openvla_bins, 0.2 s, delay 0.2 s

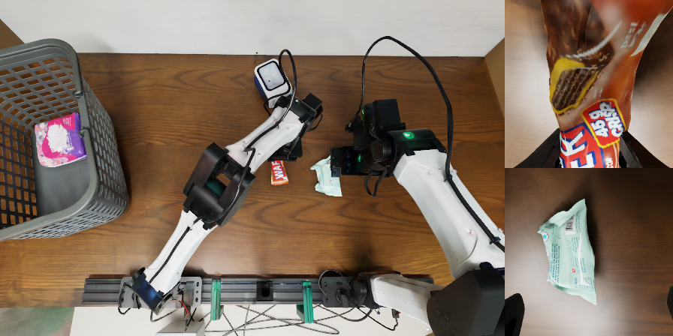R 248 -5 697, -2 12 99, 100 -1 2, 91. L 74 -29 812, -8 35 93, 100 -1 9, 34. Camera 789, 1 -33 -94

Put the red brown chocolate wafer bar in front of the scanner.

128 128 128 128 128 128 240 128 129 132 128 128 128 81
